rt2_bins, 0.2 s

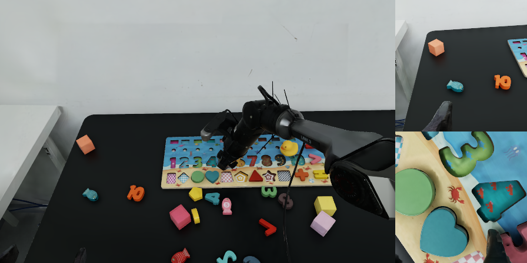R 494 -21 20, 18 26 -95, 81 -58 -1, 40. L 184 285 212, 94 -7 -33, -8 -100 -4, 100. Camera 26 40 642, 68 2 -73, -3 -100 -5

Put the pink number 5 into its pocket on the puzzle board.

0 128 128 128 128 128 128 255 128 128 128 128 128 128 0
